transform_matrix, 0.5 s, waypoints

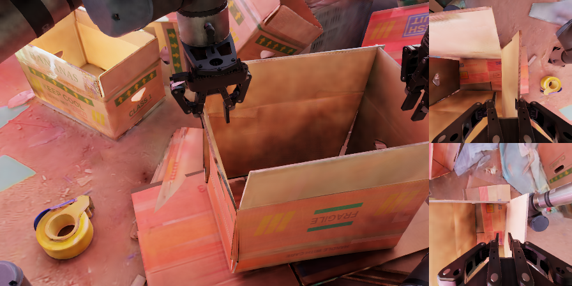R 241 -353 485, 5 2 -100, -95 -31 -5, 25. L 248 -14 437, 2 -9 -100, -28 96 -9, 42. Camera -263 -51 867, 72 5 -69, 7 -100 0
right matrix: 0.308 -0.950 0.052 0.241 -0.951 -0.308 0.017 -0.353 0.000 -0.054 -0.999 0.485; gripper: 0.025
left matrix: -0.960 -0.278 0.022 0.248 -0.279 0.956 -0.086 -0.014 0.002 -0.088 -0.996 0.437; gripper: 0.042

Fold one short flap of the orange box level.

right matrix: 0.308 -0.950 0.043 0.271 -0.951 -0.308 0.008 -0.376 0.006 -0.044 -0.999 0.485; gripper: 0.017
left matrix: -0.960 -0.279 0.021 0.248 -0.280 0.956 -0.084 -0.014 0.003 -0.086 -0.996 0.437
